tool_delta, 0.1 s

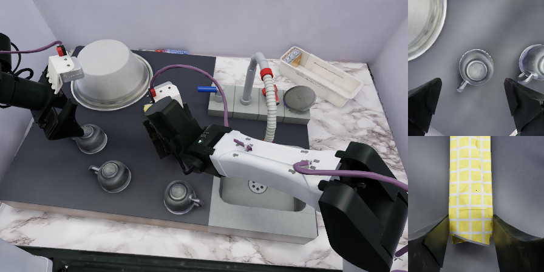R -87 579 355, -37 61 70, 88 -2 48, 58. L -313 501 363, 54 78 33, 55 -3 -83, 87. Camera 695, 0 85 52, 100 0 0

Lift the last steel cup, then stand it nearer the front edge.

R491502503501498501459 L506507475500501501501
